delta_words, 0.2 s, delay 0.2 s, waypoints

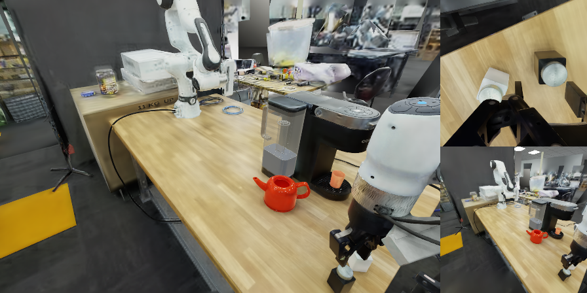R 278 444 281, 1 100 0, -97 1 -25, 51. Camera 536, -1 50 87, 100 2 0

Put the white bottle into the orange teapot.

R right 58 up 12 away 36 cw 9 close 1
